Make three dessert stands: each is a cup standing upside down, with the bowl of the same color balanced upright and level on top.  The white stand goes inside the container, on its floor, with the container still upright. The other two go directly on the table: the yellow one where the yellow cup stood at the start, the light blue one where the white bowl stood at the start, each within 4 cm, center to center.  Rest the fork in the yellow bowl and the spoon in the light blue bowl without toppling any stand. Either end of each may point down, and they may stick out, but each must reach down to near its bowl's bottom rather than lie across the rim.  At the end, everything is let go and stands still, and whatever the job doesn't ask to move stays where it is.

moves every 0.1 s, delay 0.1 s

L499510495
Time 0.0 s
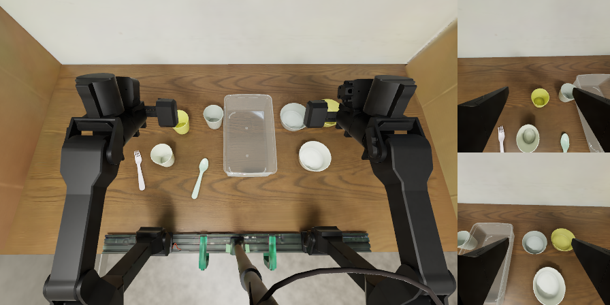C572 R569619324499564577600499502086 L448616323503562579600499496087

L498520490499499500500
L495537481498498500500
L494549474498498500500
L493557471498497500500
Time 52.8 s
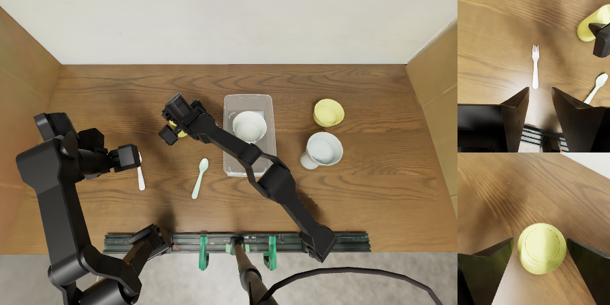C572 R450679341449572546567499574073 L418646287495597524597499526030

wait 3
R504490496
R508479493
R524467493500503499500
R538460494500506498500
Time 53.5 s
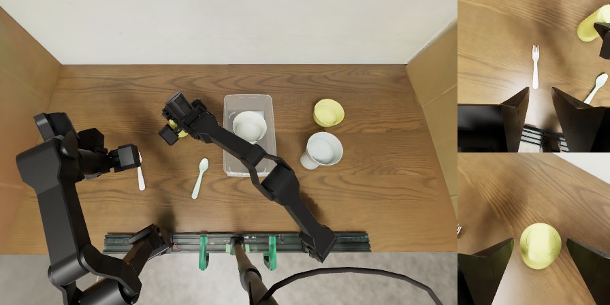C572 R453672339450573547567499574073 L418646287495597524597499526030

R551461499501509497500
R556465503501510497500
R559467505501511497500
R560467505500512497500
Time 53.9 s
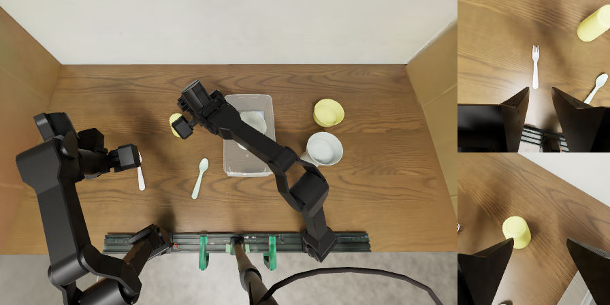C572 R472658340458574553575496566073 L418646287494597524597499526030

R561472506500513497500
R562477506500514496500
R565488506500514496500
R567495506500515496500
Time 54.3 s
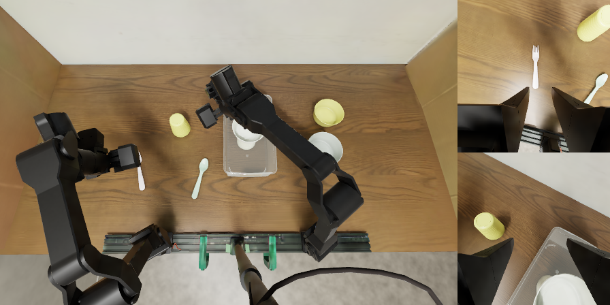C572 R500646342474575561587491549073 L418646287494597524597499526030

R568500505500516496460
R568499505500517496460
R568500505500517497474
R568501506500517497495
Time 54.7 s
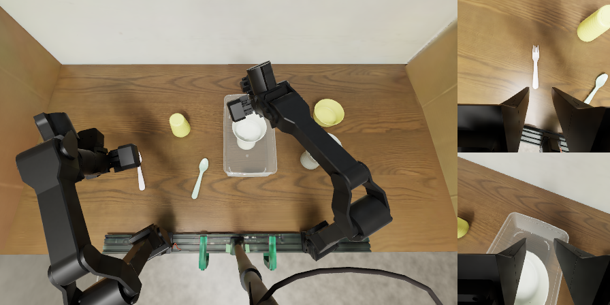C572 R528645345492576565595487528022 L418646287494597524597499526030

R566509506500517496509
R563516505500517496500
R558529504499516497500
R556536504499516497500
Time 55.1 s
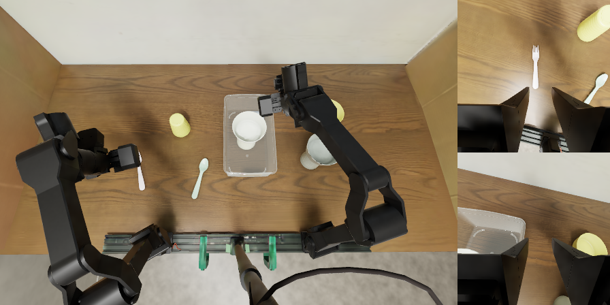C572 R553651347511576564598482505032 L418646287494597524597499526030

R555541504499516496500
R554542504499515496500
R550539504499514497500
R547536503499513497500
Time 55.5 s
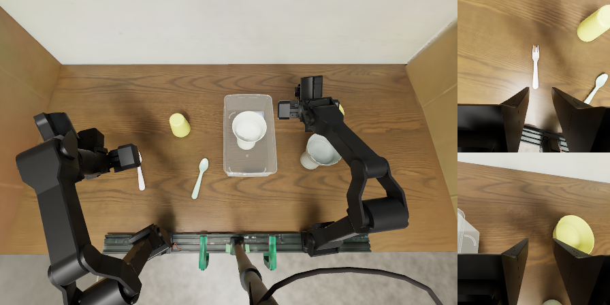C572 R572666348526576559597477487032 L418646287494597524597499526030

R534525503499510498500
R522517501499506499500
R509507501
R503503500
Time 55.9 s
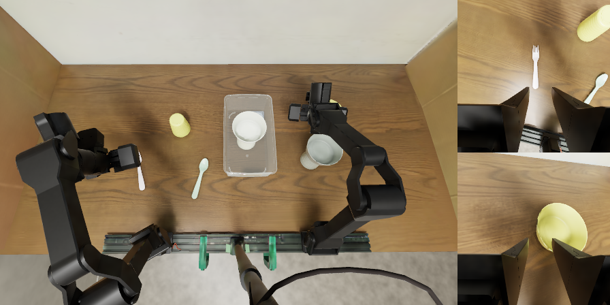C572 R585675349534576555594475476032 L418646287494597524597499526030

hold
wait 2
R502505505
R503509509
R506515516
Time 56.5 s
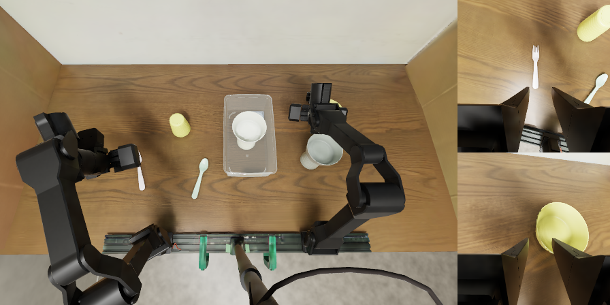C572 R586678350535576555594475476032 L418646287494597524597499526030

R508520520
R510521519500501499494
R509520516500500499494
R506514511
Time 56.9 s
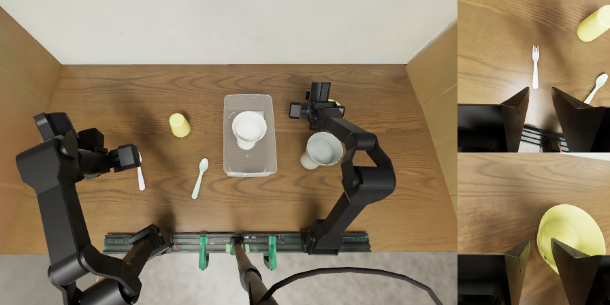C572 R589686357535576554593474475022 L418646287494597524597499526030

R504509508
R502504504500500501484
R500500502500500500484
R499499500501500500491
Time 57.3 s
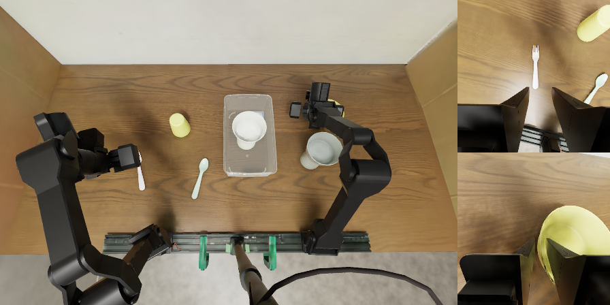C572 R590688359535576554594475476004 L418646287495597524597499526030

hold
R500500500500500500493
hold
hold
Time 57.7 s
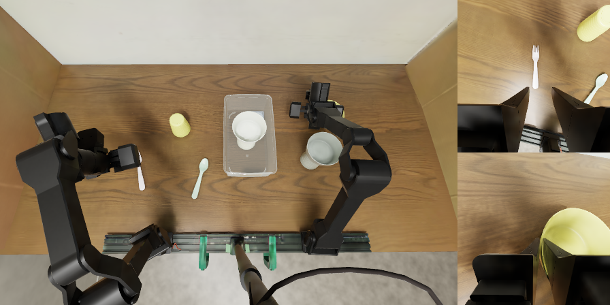C572 R590688359535576555594475476003 L418646287495597524597499526030

hold
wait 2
R500492500
R500484500
R489469498500496500497
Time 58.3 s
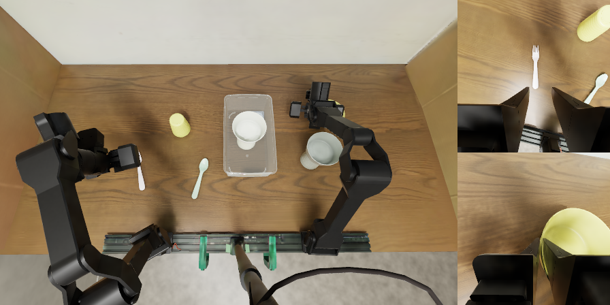C572 R590686359535576555594474476003 L418646287495597524597499526030

R479458496499492500497
R464454493499486500497
R455454492499483501497
R450455490498481501497
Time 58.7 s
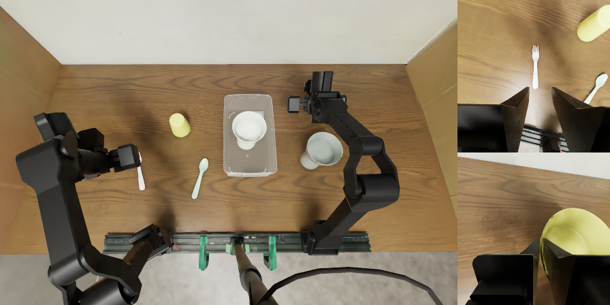C572 R580670357527577558596475488003 L418646287495597524597499526030

R449454490498480500497
R449456489499479500497
R448456489499479500497
R444467488499479500497
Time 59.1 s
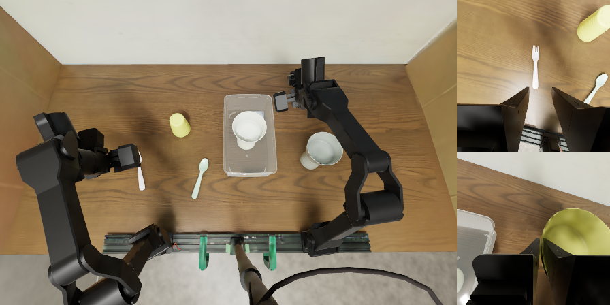C572 R559652354510578562596476516003 L418646287495597524597499526030

R441476487500478500497
R436488486500476500497
R434496485499476500497
R433499485500476500497
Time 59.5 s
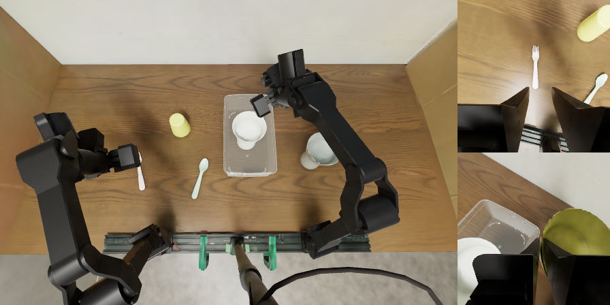C572 R531644348487579560584476549003 L418646287495597524597499526030

R432500485500476500497
R432501486500476500497
R433502486501477500497
R433507485501477500497
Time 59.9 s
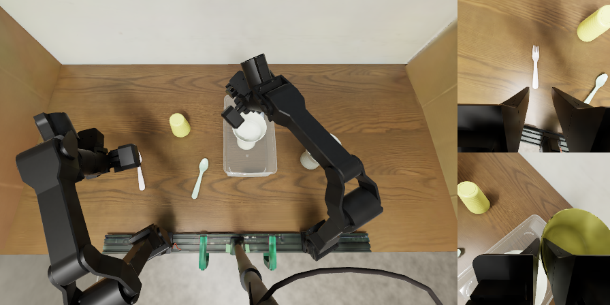C572 R507644342470579554566477571003 L418646287495597524597499526030

R434511485501478500497
R434515485501478501497
R435517486501479501497
R439517487501481501497
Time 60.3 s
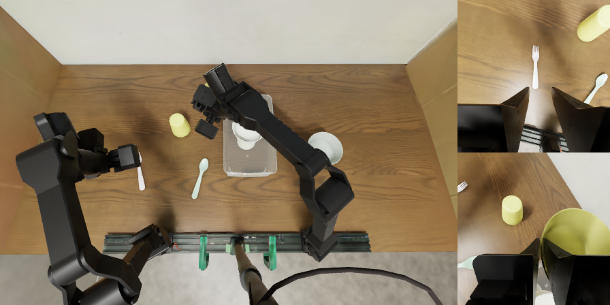C572 R477651335453578541538476589003 L418646287495597524597499526030

R443515487501482501497
R459511491501487501497
R474507494501492500497
R489503498500497500497
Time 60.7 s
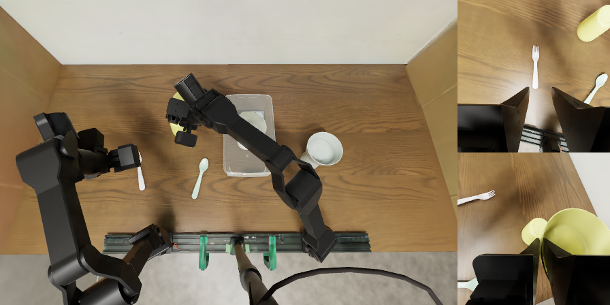C572 R460656331445577532521476595003 L418646287495597524597499526030

R496501500
hold
hold
hold
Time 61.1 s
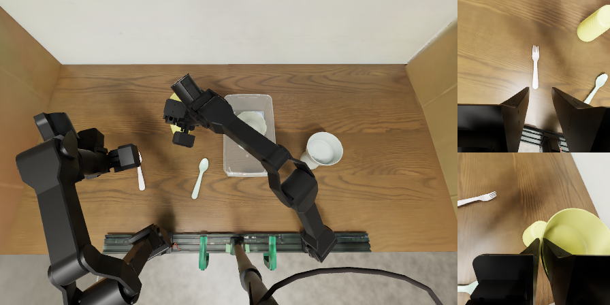C572 R459657331445577531521476595003 L418646287495597524597499526030

hold
R495502499
R490504497
R480508495
R472511493
R474513494
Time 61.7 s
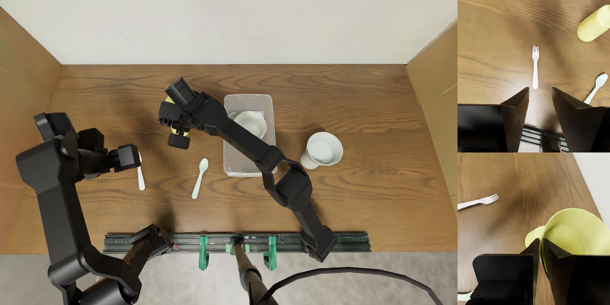C572 R452659329444577531520476595003 L418646287495597524597499526030

R479513495
R489513498
R495512499
R499509500
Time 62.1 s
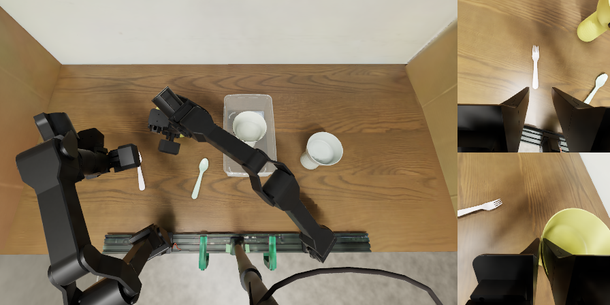C572 R446664327444577531520476595003 L418646287495597524597499526030

R501507500
R501502500501500500527
R501501500501500500527
R500499500500500500522
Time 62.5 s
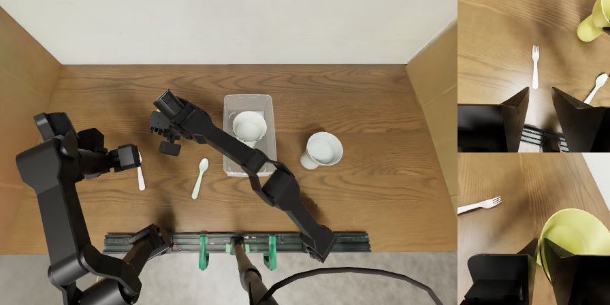C572 R446666327444577532520475595018 L418646287495597524597499526030

hold
hold
hold
hold
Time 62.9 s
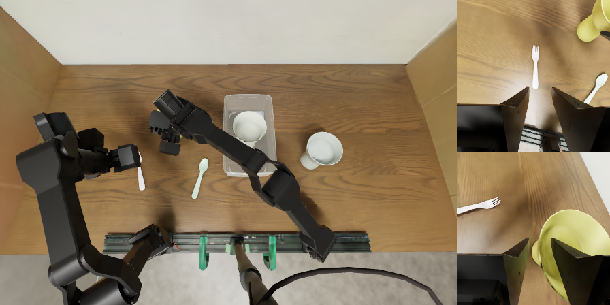C572 R446666328445577532520475595030 L418646287495597524597499526030

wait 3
R507492497 L499511502
R514483493 L498522505
R533478488500503500500 L495543509
R549478484499506500500 L493558513
R561485484498509500500 L494564513
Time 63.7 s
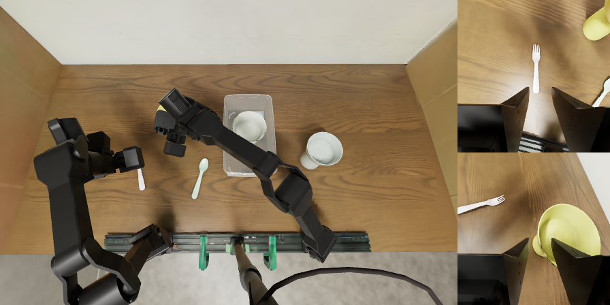C572 R455659324445577533522476594030 L417658289495597524597499526030

R565490485497511501500 L494561512
R566493485497512501500 L496550509
R567494485497513501500 L497541507
R567493485498514501500 L499526504
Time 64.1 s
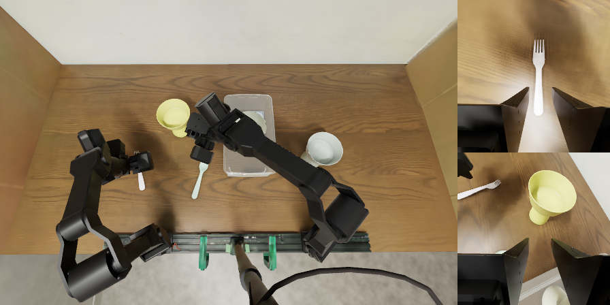C572 R480654318449578538536479591030 L415680294495597524597499526030

R567493485498515502500 L499517501
R567493485498516502500 L499507500
R567494485498517501500 L500503500
R567494485498519501500
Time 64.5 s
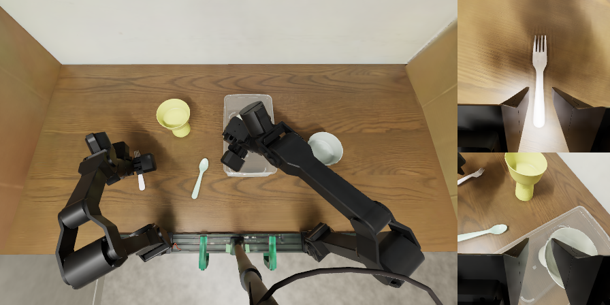C572 R511649311458577547558483580030 L415686294495597524597499526030

R567494485498520502500
R567494485498522502500
R567493485498523502500
R567493484498525502540
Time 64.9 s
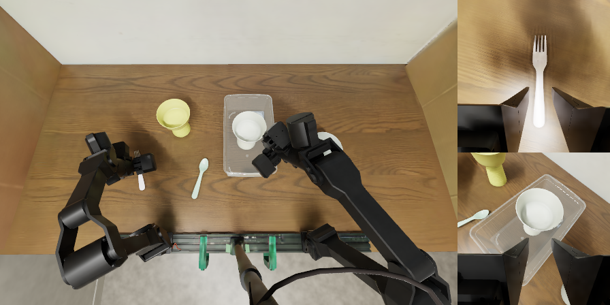C572 R535647306469578555577486563030 L415686294495597524597499526030

R568494484498528502540
R567494484499530503540
R567494484499531503520
R568494484499533503507
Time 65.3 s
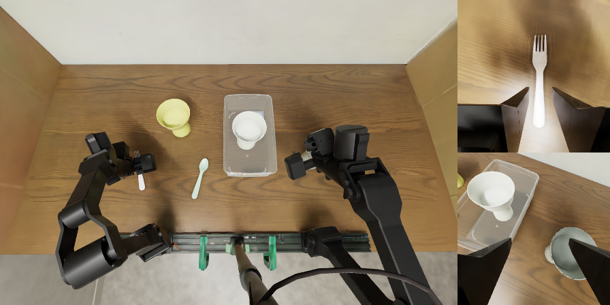C572 R562643300490578562595489528082 L415686294495597524597499526030

R568494483499534502500
R568493484500535502500
R567493484501535503500
R567493483501535503500
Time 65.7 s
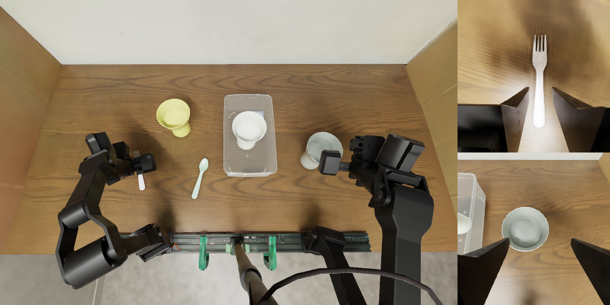C572 R589641293517578560598493481084 L415686294495597524597499526030

R568493483501534502500
R567493483501531502500
R567493483501529502500
R563494484501526502500
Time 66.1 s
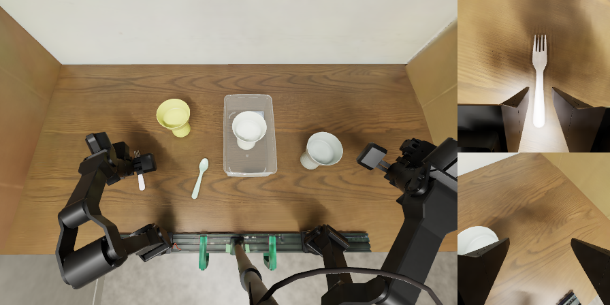C572 R620638285542579545577497436084 L415686294495597524597499526030

R559494486502523502500
R542495490501516501500
R527496494501510501500
R512499497500504500500
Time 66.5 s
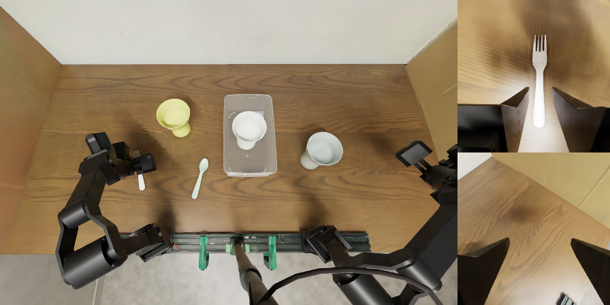C572 R637637282549579536560499420084 L415686294495597524597499526030

R504500498
hold
hold
hold
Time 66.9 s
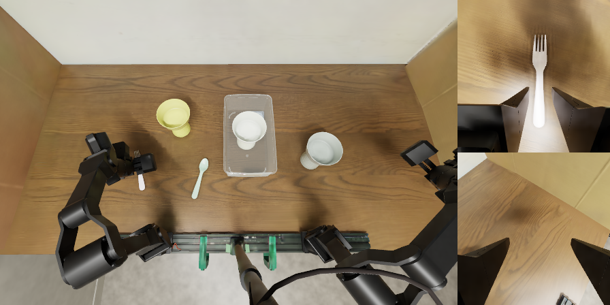C572 R639636281550579535558499419084 L415686294495597524597499526030

hold
L501504499
L501506499
L501510500
L500513502
L500514502
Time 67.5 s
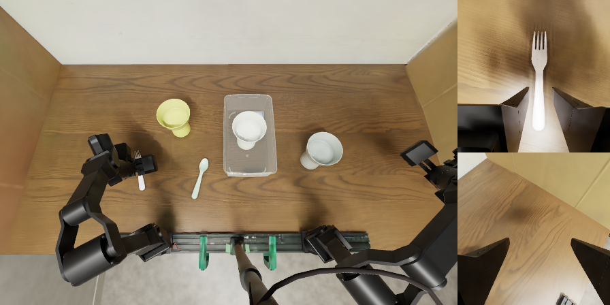C572 R639637281550579535558499419084 L415690294495597524597499526030

L500512503
L499508503
L499505501
L500502500500500501480
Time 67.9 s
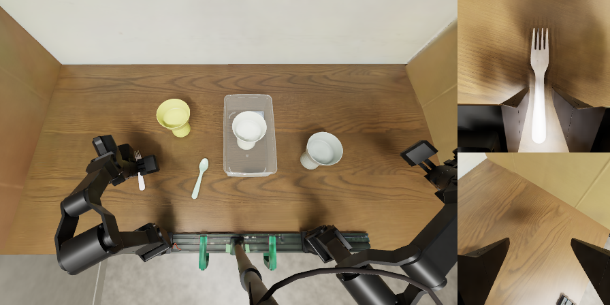C572 R639637281550579535558499419084 L415693295495597524597499526030

L500501500500500501480
L500500500500501500488
L500500500501500500495
hold
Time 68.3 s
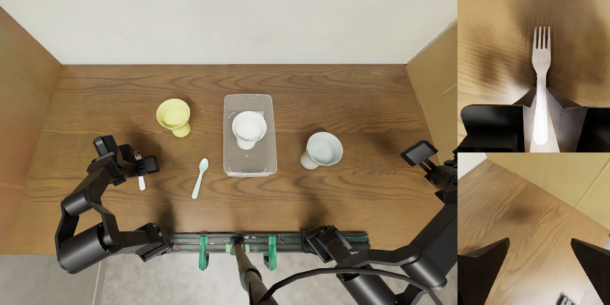C572 R639637281550579535558499419084 L415694295494597524597500526011

hold
hold
hold
L501493498
L501486496
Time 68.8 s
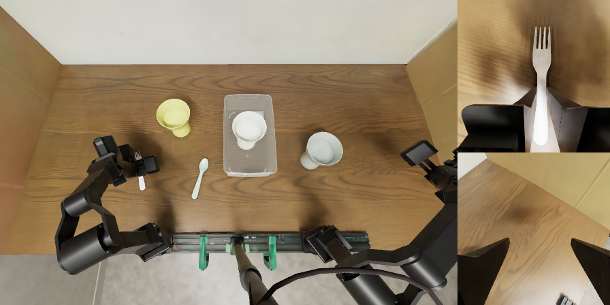C572 R639637281550579535558499419084 L415693295494597524597500526010

L506472500501502501491
L510461504503504501491
L517454514506506502491
L522453522508507503491
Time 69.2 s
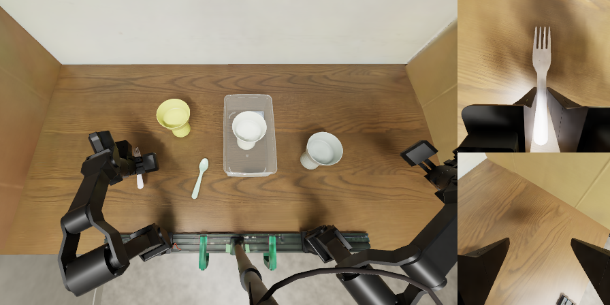C572 R639637281550579535558499419084 L419680296494596528598500521010

L527452529509508503491
L528452531510508502491
L530455533510508502491
L531458534511508501491
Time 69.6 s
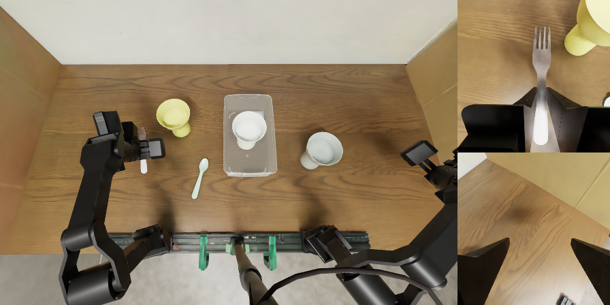C572 R639637281550579535558499419084 L430661309495591541600501509010

L535465537511508500491
L537470540511508499491
L537476540510507499491
L534479539509506499491
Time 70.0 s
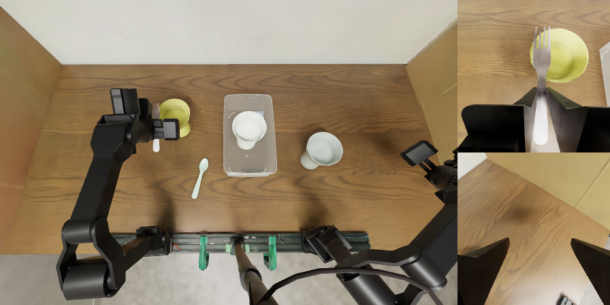C572 R639637281550579535558499419084 L445649324501584554600500498010

L525486528506505499491
L517491518505503499491
L507496508
L502498503
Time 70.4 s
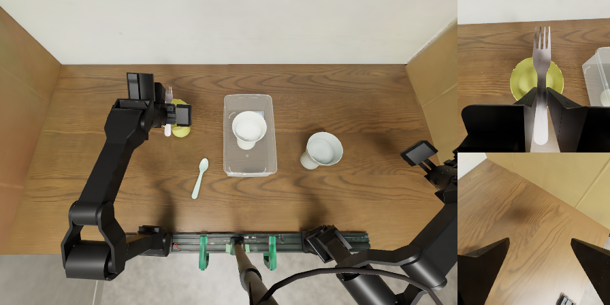C572 R639637281550579535558499419084 L453646333505581559600499493010

hold
hold
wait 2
L500501507
L499502514
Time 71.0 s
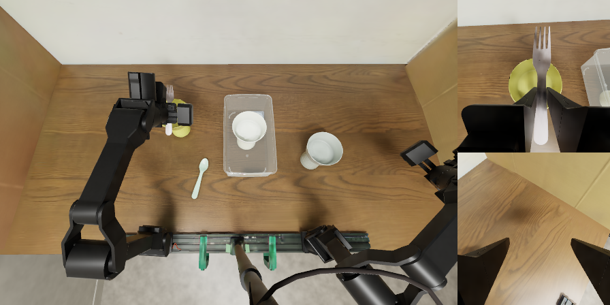C572 R639637281550579535558499419084 L452646333504581559600499494010

L499503526
L499505534501499499491
L499508535
L498509532
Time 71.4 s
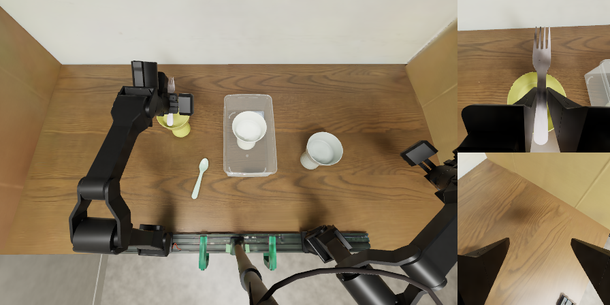C572 R639637281550579535558499419084 L452649345504580560600499495010

L499515521
L500521511
L499524501
L499525496
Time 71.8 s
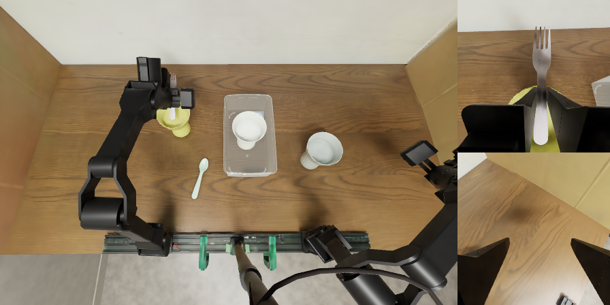C572 R639637281550579535558499419084 L451656351504580560600499495010

L499520495
L500514496
L500509497
L500506498
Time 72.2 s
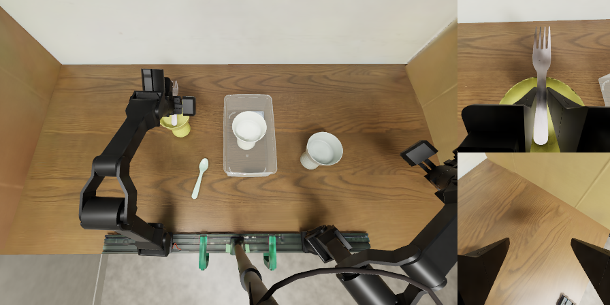C572 R639637281550579535558499419084 L451663349504580559600499495010

L500502500501500500517
L500501499501500500517
L500500499500500500515
hold
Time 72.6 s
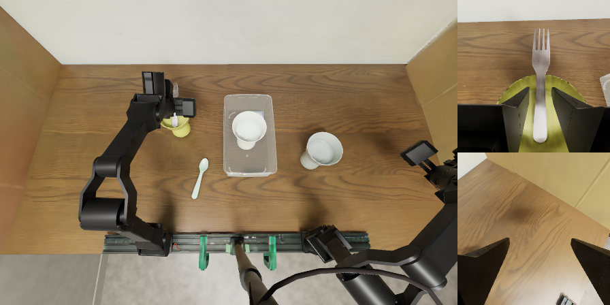C572 R639637281550579535558499419084 L451663348504580560600499495027

hold
hold
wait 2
L500490496
L500478491
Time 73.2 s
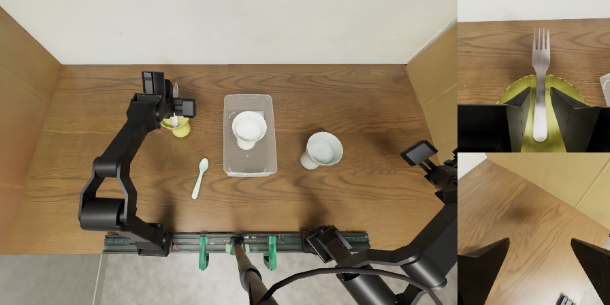C572 R639637281550579535558499419084 L451663348504580560600499495026

L504470475
L508470460499500499500
L516482446497500499509
L520493439496500499509
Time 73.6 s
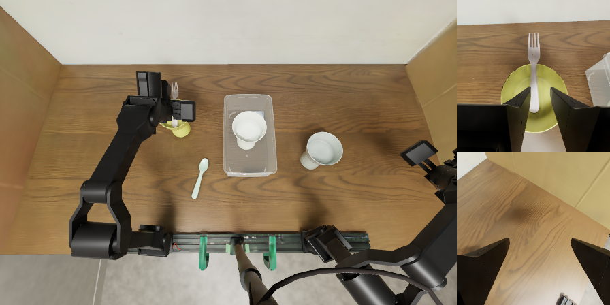C572 R639637281550579535558499419084 L454652337505580559600498494028

L521505437496502500505
L521510439496503500500
L519524443497504500500
L518534447497504500500
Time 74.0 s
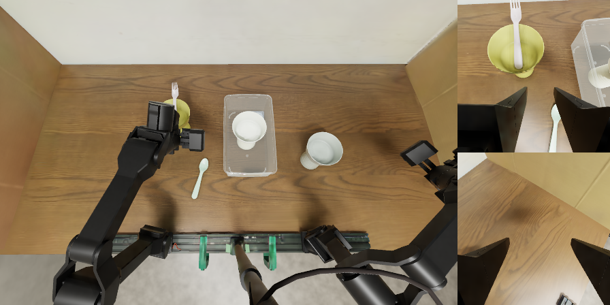C572 R639637281550579535558499419084 L463655309507584554600498491035

L517543450497505501500
L517544451497507501500
L516545457498509501500
L515544462498509501500
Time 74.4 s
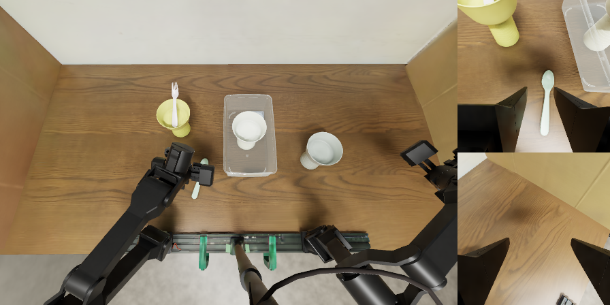C572 R639637281550579535558499419084 L470672289511586550598499481035

L510539478499506500500
L506534491500504500500
L503523500
L502515501
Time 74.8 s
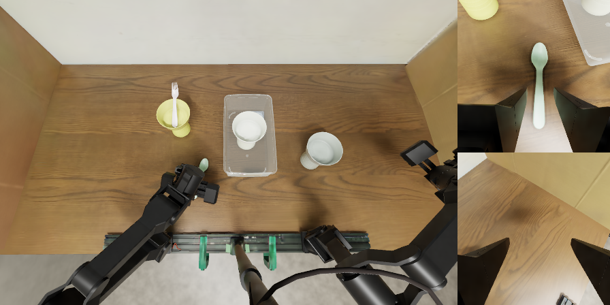C572 R639637281550579535558499419084 L473686283514586549597499474035

L500506502
L500502501
hold
hold
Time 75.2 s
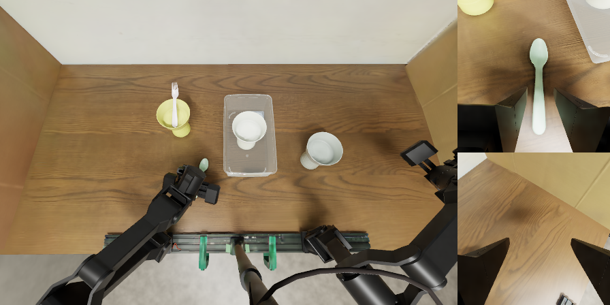C572 R639637281550579535558499419084 L472687284513586549597499475035

hold
L500503502500500500495
L501505503500501500495
L502509505
L502511507
